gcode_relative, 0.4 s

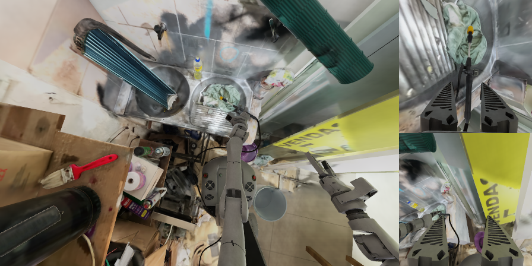R 348 -276 287, 78 -2 -63, -31 -88 -36, 119. L 650 1 33, 57 -31 -76, 69 -33 65, 82. Camera 360 295 974, 15 1 -99, 3 -100 -1

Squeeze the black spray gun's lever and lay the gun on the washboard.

T2 G91 G1 X6.7 Y-3.9 Z-10.6 A0.2 B0.1 C0.2 S83.1
